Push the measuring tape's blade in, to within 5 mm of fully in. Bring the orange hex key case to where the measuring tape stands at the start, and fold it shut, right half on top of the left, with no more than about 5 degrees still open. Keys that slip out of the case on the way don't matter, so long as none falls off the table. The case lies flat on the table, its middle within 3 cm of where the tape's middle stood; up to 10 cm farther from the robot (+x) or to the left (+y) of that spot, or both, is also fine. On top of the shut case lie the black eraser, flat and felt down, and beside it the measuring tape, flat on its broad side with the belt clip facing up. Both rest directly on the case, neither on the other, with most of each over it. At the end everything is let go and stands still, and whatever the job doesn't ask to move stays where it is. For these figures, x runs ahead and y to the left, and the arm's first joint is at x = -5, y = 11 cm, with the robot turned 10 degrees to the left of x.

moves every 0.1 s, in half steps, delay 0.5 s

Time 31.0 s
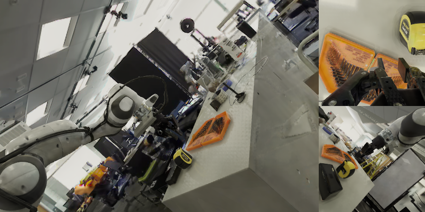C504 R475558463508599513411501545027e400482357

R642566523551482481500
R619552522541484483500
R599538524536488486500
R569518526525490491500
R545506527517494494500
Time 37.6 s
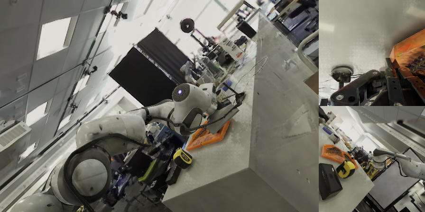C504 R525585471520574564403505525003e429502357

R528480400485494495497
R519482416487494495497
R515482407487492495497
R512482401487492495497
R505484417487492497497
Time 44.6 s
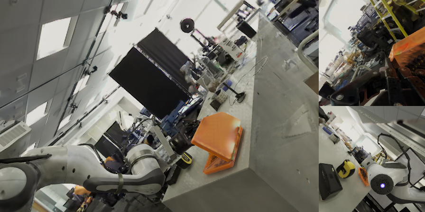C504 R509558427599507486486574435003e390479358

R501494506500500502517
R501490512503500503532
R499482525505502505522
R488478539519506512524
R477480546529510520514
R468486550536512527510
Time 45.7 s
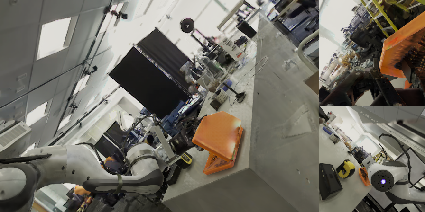C504 R508560425597514481477578442043e390479358

R473506534545514527500
R476508532545514527500
R478510531547512527500
R478512529547512529500
R479514527547512527500
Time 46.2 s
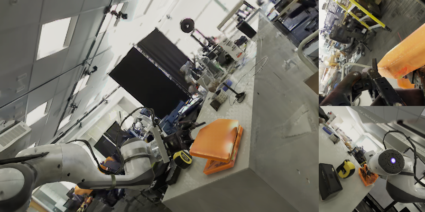C504 R500566429590537477457584466046e389478357

R476518523545512527500
R469506527535506519500
R462492531523502513500
R465486528514498509500
R456488534510496508500
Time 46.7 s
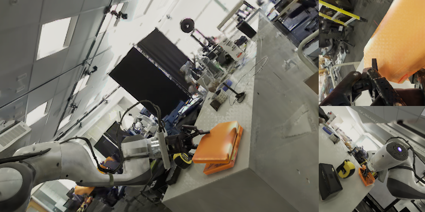C504 R495576431577560479439579498046e391478355

R455486536508494507500
R455482538505492505500
R457482538505492505500
R455484538505492505500
R455486538505492505500
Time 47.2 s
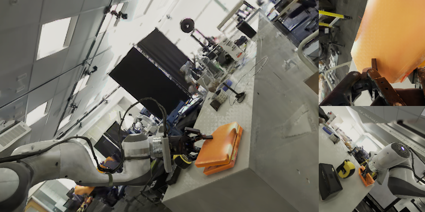C504 R493579431572567483434574512046e392477353

R455486538503494503500
R456488536503494503500
R460488533503494503500
R467488529501494504500
R475484526
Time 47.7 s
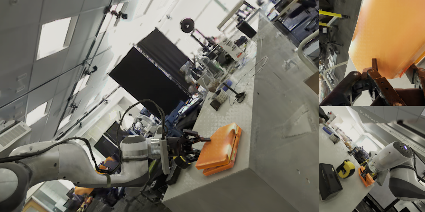C504 R489579433572568484433573513046e391477353

R487474525
R491468526
R492468528
R493468526
R498474519
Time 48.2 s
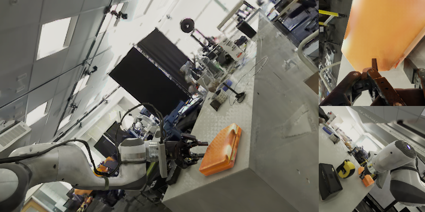C504 R485581434570569485432572513046e390476353

R502482508
R504492499
R503500497
R503504495
R502504498
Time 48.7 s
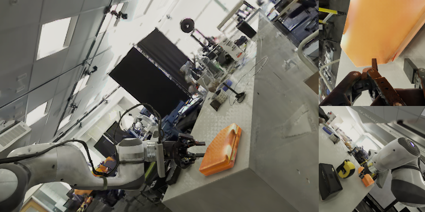C504 R483578438571570487432572513046e390476352

R502504498
R500504500
R500504500
hold
hold
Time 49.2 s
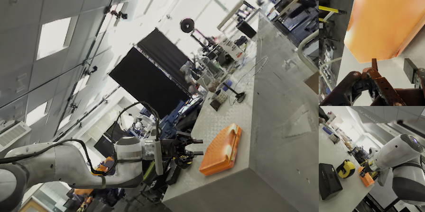C504 R483577438571569487432572512046e390476352

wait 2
R477484507494496501540
R456464513488492502540
R442456527467476509539
R438450538450462515529
R440454543436452518520
R444460547430448519511
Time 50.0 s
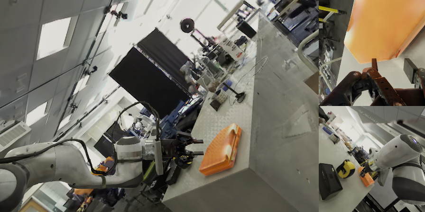C504 R483577438571570486431572511048e390476352

R446466552426446520500
R447472558425446520500
R434476575425446520500
R423480590425446520500
R402484609430450517500
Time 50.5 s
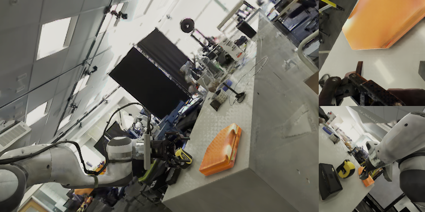C504 R473571442568571481427565480086e388476352

R389486622434454516500
R402502615444460514500
R422516606452466512500
R475532567469480507500
R520540535482490502500
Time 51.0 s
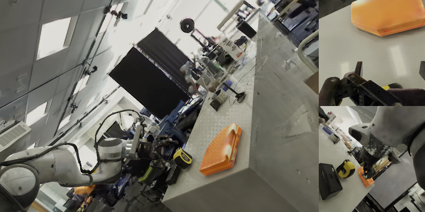C504 R459566451566569471436533431087e386480360

R534528515494498499500
R531510510
R521496514
R512490516503498495500
R508492517503498495500
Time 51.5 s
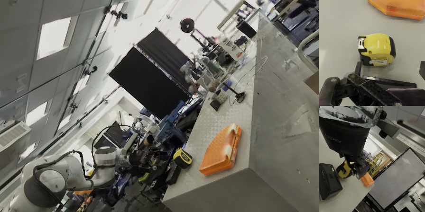C504 R442568466568565465454501411087e383491374

R507494515503498495500
R507496515503498495500
R506498511
R506498509
R504500507
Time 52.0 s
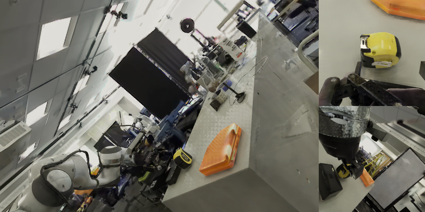C504 R445571465567565463453498412087e384494377

R503500505
hold
hold
hold
hold
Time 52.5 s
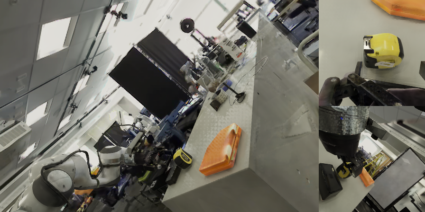C504 R446570467568564464454499411087e384494377

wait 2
R512508498
R523518495500498500500
R535530491
R541538483
R542542477
R538540476
R530532477
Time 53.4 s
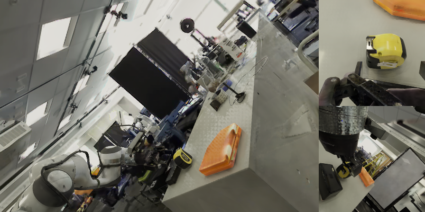C504 R447570468569564465454500411087e384494378

R522528479
R516524480
R517522482
R515520483
R514518481
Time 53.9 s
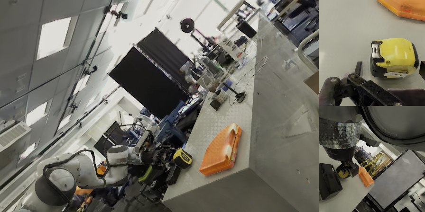C504 R454576466569563465455499411087e386495378

R512518479
R510516479
R506512480
R503506483
R499502486
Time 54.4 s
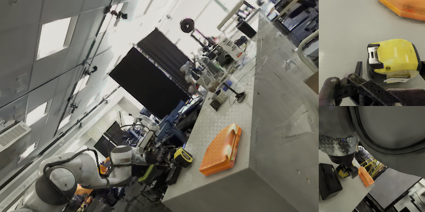C504 R457580464569563465455499410087e387495378

R499500486
R499500486502500502460
R499500486502500502460
R498498488502500502460
R496498491502500502460
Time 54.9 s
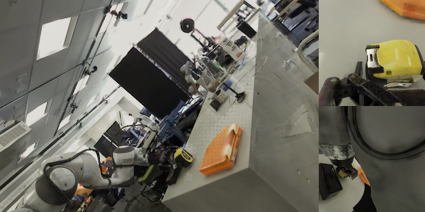C504 R459581463569563465455499410087e388495378

R497498495500500500460
R496498499500500500460
R498496500
R498498502
R498498502
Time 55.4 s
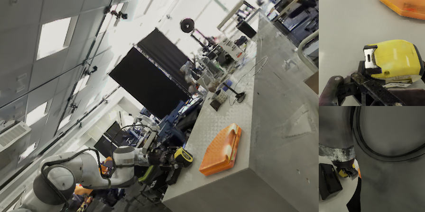C504 R459582462569564466456500410081e388494377

R500498502
R500498502
hold
hold
hold
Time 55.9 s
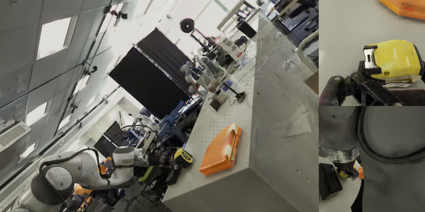C504 R458582461569564466456500410081e388493375

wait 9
R502464502
R502430500
R512418489507502513490
R522416477514502526490
R533442462521504541490
R539466455524504548490
R541490454527502551490
R536502456530500553490
R530508459532500553490
R527504462534500552490
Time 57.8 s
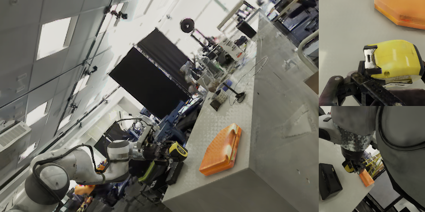C504 R461572461566568467453503412081e389490372

R527500462533500550490
R527498464535500550490
R528496468535500548490
R530496469537502547490
R531494473537502547490
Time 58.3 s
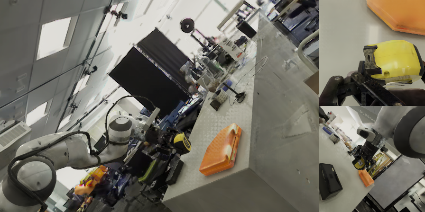C504 R471569453540589477447502415081e397483361

R533494474537502547490
R536490476538502545490
R538488478537502547490
R539486481537504547490
R542488485537504547490
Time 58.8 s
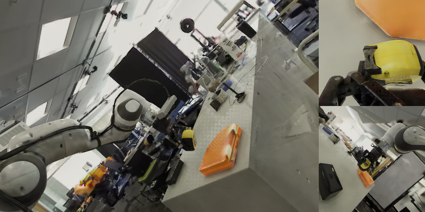C504 R479569444510599493442500418081e403480353

R547490490537504547490
R549492492539504549490
R554490493539504549490
R556488492541504549490
R553504497537502541490
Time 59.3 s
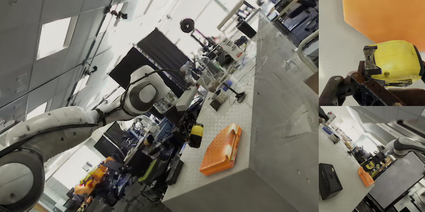C504 R485568435482598513438499422081e411481347

R546516503532502534490
R533518511526500525490
R519520523520498516490
R510516527516498509490
R506512527513498503490
